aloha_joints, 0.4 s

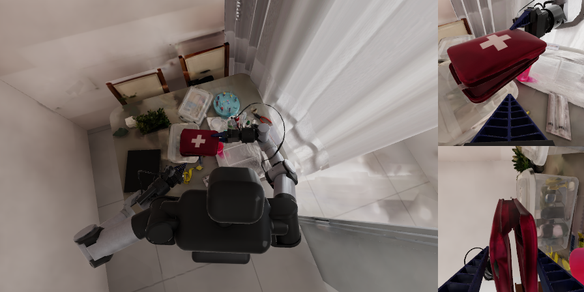R joints -51 -23 32 -42 -131 74 -106, 418 57 179, 2 100 -10, -1 -10 -100, 63. L joints 44 72 -12 -133 39 -18 94, 257 203 179, 75 -59 -29, -62 -78 0, 0. Camera 34 20 1237, 30 0 -95, 3 -100 0
[0.776, 1.248, -0.214, -2.326, 0.682, -0.309, 1.640, 0.00, -0.893, -0.394, 0.558, -0.741, -2.285, 1.295, -1.856, 0.61]

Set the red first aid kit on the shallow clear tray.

[0.776, 1.248, -0.214, -2.326, 0.682, -0.309, 1.640, 0.00, -0.891, -0.399, 0.559, -0.755, -2.283, 1.292, -1.852, 0.22]
